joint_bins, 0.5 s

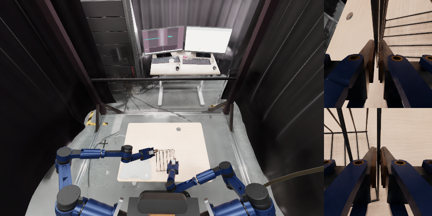R joints 145 -96 88 8 -102 -67, 395 -88 109, 74 -15 -66, -11 -99 10, 4. L joints 20 49 -103 155 -27 150, 466 66 134, 50 -58 -64, -86 -23 -46, 4. Camera -90 -15 1304, 67 2 -75, 1 -100 -2

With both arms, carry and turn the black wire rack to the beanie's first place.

123 122 120 123 127 128 0 132 131 130 135 128 124 0
